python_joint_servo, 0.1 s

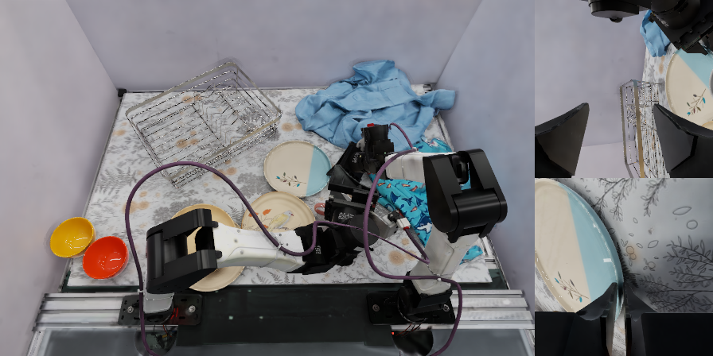R joints 10 107 53 1 -20 42, 390 -157 19, 51 43 -74, -24 -76 -61, 6. L joints -80 112 74 20 -58 68, 248 -129 207, 93 -33 -15, -18 -5 -98, 70. Camera -128 22 849, 52 2 -86, 0 -100 -2
right.servo_j([0.168, 1.867, 0.934, 0.024, -0.354, 0.728])
right.gripper.move(0.006)
left.servo_j([-1.394, 1.955, 1.283, 0.357, -1.019, 1.187])
left.gripper.move(0.070)

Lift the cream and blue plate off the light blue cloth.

right.servo_j([0.109, 1.794, 1.014, -0.110, -0.417, 0.705])
right.gripper.move(0.000)
left.servo_j([-1.394, 1.955, 1.283, 0.356, -1.019, 1.187])
